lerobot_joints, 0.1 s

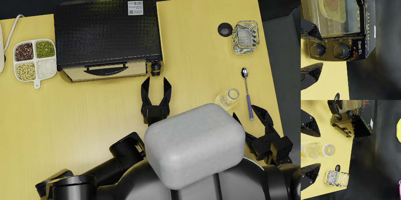R joints 80 -29 -9 -139 -16 -12 -3, 215 -242 212, 88 23 -42, 26 -97 0, 59. L joints -4 28 -68 -96 25 -13 54, 375 14 102, 95 -16 -27, -16 -99 2, 47. Camera 82 71 1339, 18 -2 -98, -12 -99 0
{"right_j1.pos": 80.2, "right_j2.pos": -28.8, "right_j3.pos": -8.9, "right_j4.pos": -138.9, "right_j5.pos": -16.1, "right_j6.pos": -11.9, "right_j7.pos": -2.6, "right_grip.pos": 64, "left_j1.pos": -3.6, "left_j2.pos": 28.1, "left_j3.pos": -68.4, "left_j4.pos": -95.5, "left_j5.pos": 24.8, "left_j6.pos": -13.3, "left_j7.pos": 54.1, "left_grip.pos": 51}

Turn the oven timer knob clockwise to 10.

{"right_j1.pos": 80.2, "right_j2.pos": -28.8, "right_j3.pos": -8.9, "right_j4.pos": -138.9, "right_j5.pos": -16.1, "right_j6.pos": -11.9, "right_j7.pos": -2.6, "right_grip.pos": 65, "left_j1.pos": -1.6, "left_j2.pos": 27.5, "left_j3.pos": -66.8, "left_j4.pos": -93.2, "left_j5.pos": 31.2, "left_j6.pos": -21.1, "left_j7.pos": 48.8, "left_grip.pos": 51}
